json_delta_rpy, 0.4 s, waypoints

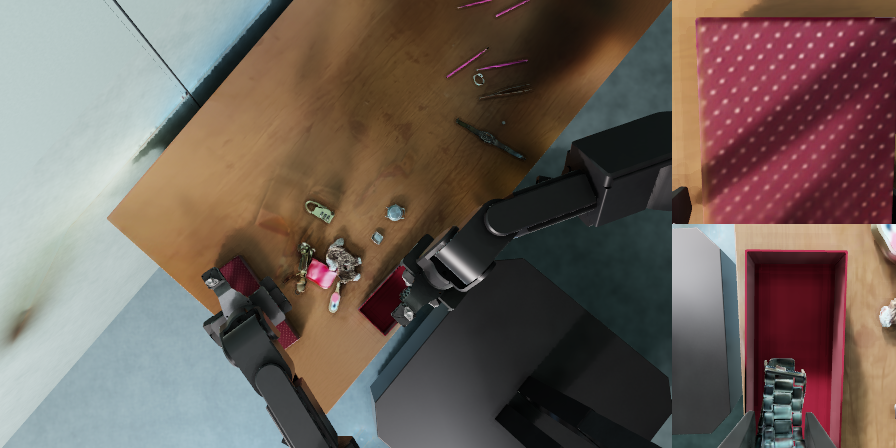R 370 -14 89, 1 36 -93, 100 -5 -1, 23. L 566 197 15, 32 -8 -94, -23 -97 1, 86. Camera 482 59 981, 6 -7 -100, -76 -65 0

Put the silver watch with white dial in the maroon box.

{"right": {"position": {"x": 4.5, "y": -5.9, "z": 0.9}, "rotation": {"roll": -0.3, "pitch": -0.8, "yaw": -0.6}, "grip": 0.05}, "left": {"position": {"x": -0.3, "y": -1.8, "z": 0.6}, "rotation": {"roll": -0.1, "pitch": -0.1, "yaw": -0.2}, "grip": 0.87}}
